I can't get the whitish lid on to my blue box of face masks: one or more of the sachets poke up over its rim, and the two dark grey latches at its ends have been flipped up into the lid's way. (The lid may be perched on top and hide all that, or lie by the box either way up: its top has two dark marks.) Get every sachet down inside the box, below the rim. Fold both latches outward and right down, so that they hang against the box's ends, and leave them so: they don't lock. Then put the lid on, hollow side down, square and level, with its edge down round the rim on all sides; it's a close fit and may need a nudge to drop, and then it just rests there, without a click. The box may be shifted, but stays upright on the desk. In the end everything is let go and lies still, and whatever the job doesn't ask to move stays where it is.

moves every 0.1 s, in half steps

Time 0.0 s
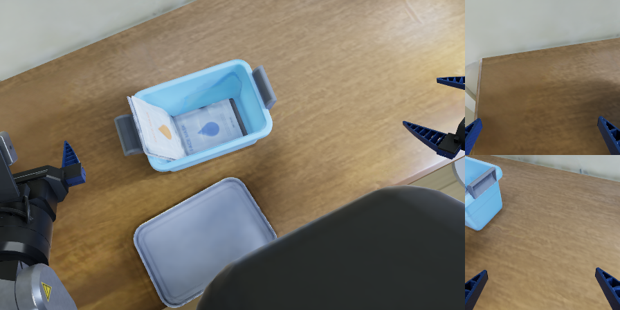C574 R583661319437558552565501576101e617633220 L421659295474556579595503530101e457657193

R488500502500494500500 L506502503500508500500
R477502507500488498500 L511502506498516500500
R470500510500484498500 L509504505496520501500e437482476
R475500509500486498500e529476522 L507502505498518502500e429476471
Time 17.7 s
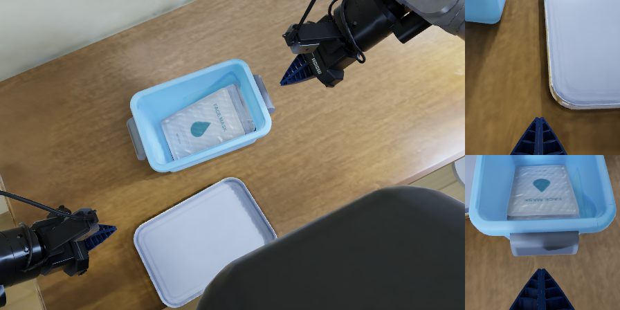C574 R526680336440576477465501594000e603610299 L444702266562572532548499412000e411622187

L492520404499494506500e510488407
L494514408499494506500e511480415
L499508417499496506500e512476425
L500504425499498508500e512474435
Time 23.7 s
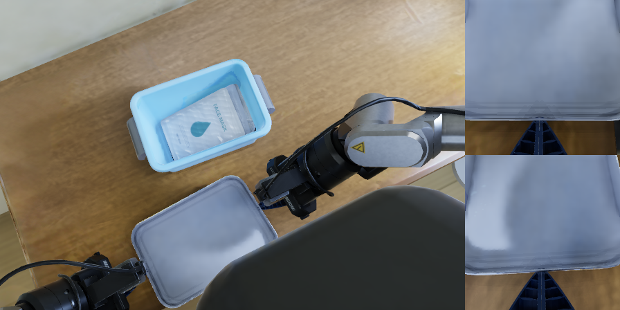C574 R516705280446578469451501587000e610618289 L459704249554577533550502413000e416621168

R489472494 L512474504
R489480494 L512482502
R489488494 L512490502
R489490494 L512494502
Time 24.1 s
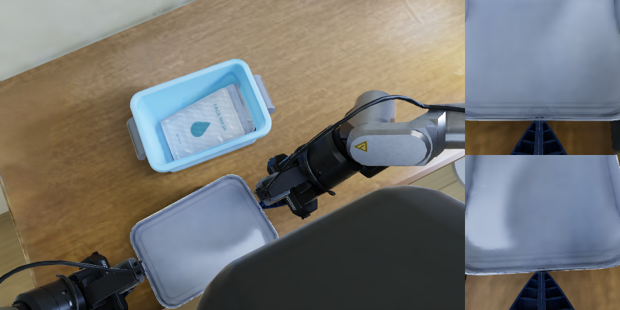C574 R516703280446578469451500587000e611616289 L459703249554577533550502413000e415620168

R489490494 L512494504
R489492494 L512494502
R489492494 L512494502
R489492494 L512494502
R489492494 L512494504
R489492494 L512494504
R489492494 L512494502
R489492494 L512494502
R489492494 L512494504
R489492494 L512494504
R492480497494500511500 L515482506506502489500
R498470500489502521500 L519472511511502481500
R499468504487504523500 L521468513511500477500
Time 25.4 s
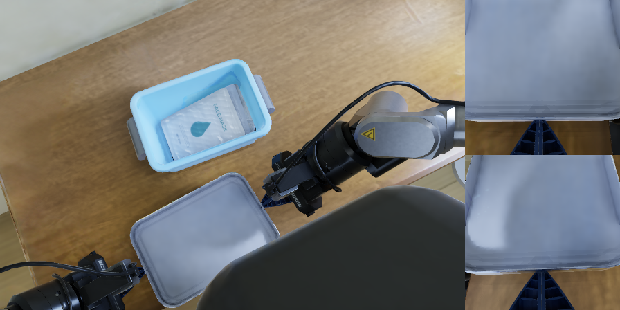C574 R517700281440572466450500587000e614615287 L460700250560572535549503413000e416620167

R502470502487504521500 L523468513511500477500
R502468500487504521500 L523468513511502477500
R504470499487504521500 L523468511511502477500
R504468501487502523500 L523466511511502475500
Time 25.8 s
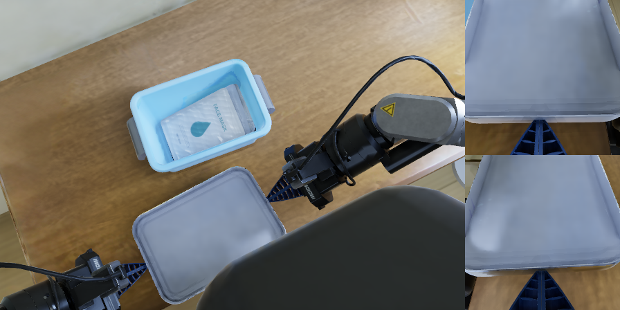C574 R519694282430560462452499588000e618616283 L462694252570560540548503412000e418623166

R504468499485502522500 L523468511511502475500
R502468500485504520500 L521470513511502477500
R500468498485502520500 L519468511507502477500
R500468498483502520500 L519466511505502474500
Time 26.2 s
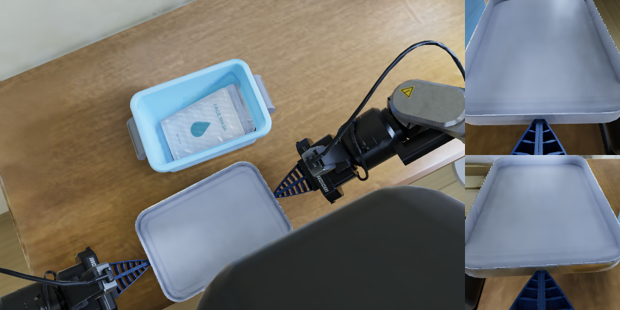C574 R522689283422547458453501588000e619618279 L465689253578546542547500412000e420627167

R502468500482502518500 L519466512505502474500
R502466500476504515500 L519466512499500474500
R500466500472504513500 L519464512493500473500
R500470500475502509500 L519468511493502475500
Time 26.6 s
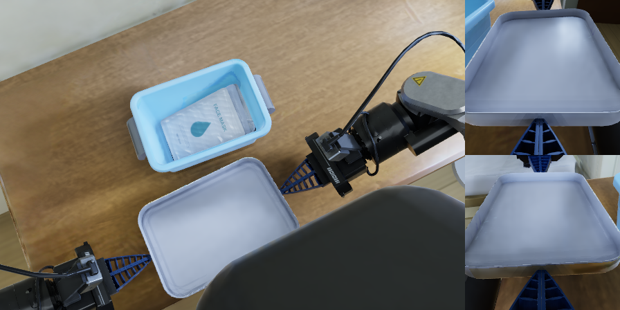C574 R524684284418534454455513588000e619621278 L466683255585534541547490412000e421630170

R498468502471502506500 L519470511487502472500
R498464504465504504500 L519468509480500469500
R494476499477502503500 L515476508486500480500
R494478499476502501500 L515478506486500480500
